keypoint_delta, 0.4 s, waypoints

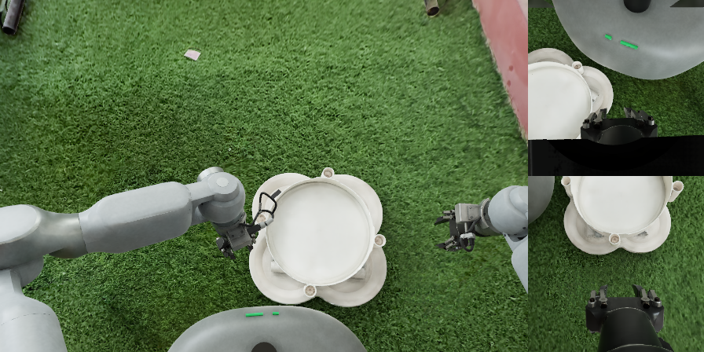R 459 1013 246, -11 99 8, 8 -7 99, 56. L -63 991 191, 9 98 -18, -89 0 -45, 39. Camera 1211, -1 92 38, 100 1 0

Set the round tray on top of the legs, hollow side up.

done
